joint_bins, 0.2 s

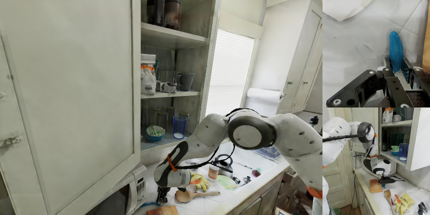R joints 9 45 2 -113 44 166 -85, 612 107 193, 17 22 -96, -80 60 0, 22. Camera 225 563 943, 64 -72 -26, -74 -67 5

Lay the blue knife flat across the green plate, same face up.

128 126 128 127 128 128 128 0
